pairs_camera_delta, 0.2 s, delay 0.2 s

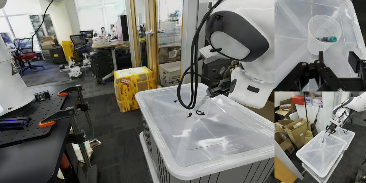R 283 1 497, 11 29 95, 93 -37 0, 51. Camera 386, -9 -91 -42

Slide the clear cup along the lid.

position x=+5 y=+70 z=+46 rotation rx=-0.1 ry=+1.3 rz=+0.3 grip=-1
